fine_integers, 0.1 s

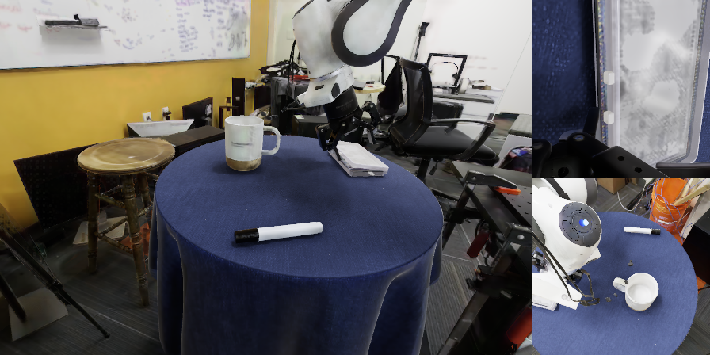R 450 -155 39, -43 -21 -88, -79 -39 48, 88. Camera 467 510 269, 28 -85 -45, -94 -33 5
45014,-15492,3942,22910,-14225,-3628,8800

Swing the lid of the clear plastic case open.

44627,-17053,3947,22908,-14239,-3548,8800
